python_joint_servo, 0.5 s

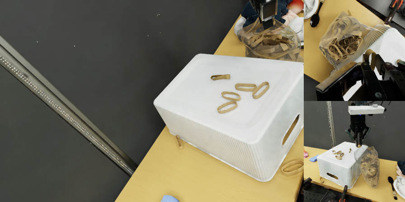R joints -13 -3 -3 -132 -5 129 -44, 477 -151 273, -4 -7 -100, -53 85 -4, 20. Camera 302 359 573, 69 -42 -59, -71 -53 -46
arm.servo_j([-0.226, -0.048, -0.050, -2.303, -0.096, 2.248, -0.769])
arm.gripper.move(0.020)

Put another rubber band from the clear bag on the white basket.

arm.servo_j([-0.173, 0.067, 0.019, -2.174, -0.093, 2.222, -0.648])
arm.gripper.move(0.000)
